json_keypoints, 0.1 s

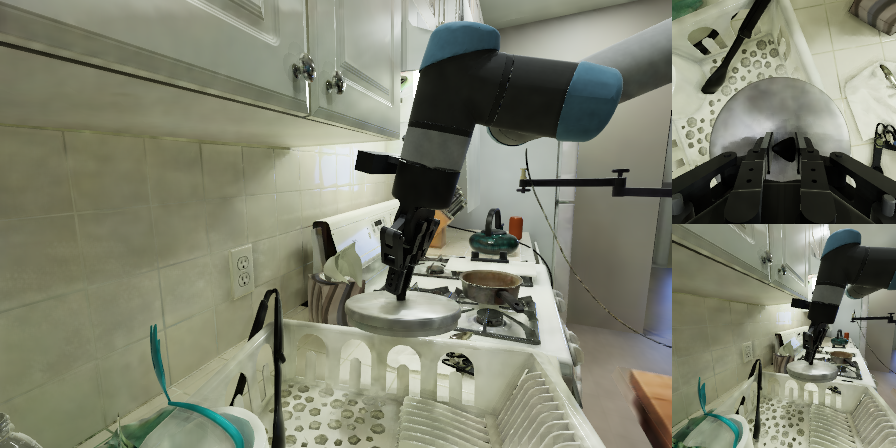R 557 48 238, 22 -11 -97, -47 -88 0, 20. Camera 567 486 380, 17 -97 -15, -99 -17 -2
{"arm": {"points": [530.5, 62.1, 354.4, 566.7, 66.0, 238.3, 548.0, 30.9, 238.1]}}

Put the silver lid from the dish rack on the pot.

{"arm": {"points": [522.3, 46.6, 366.2, 554.0, 41.8, 250.1, 544.4, 23.9, 250.0]}}
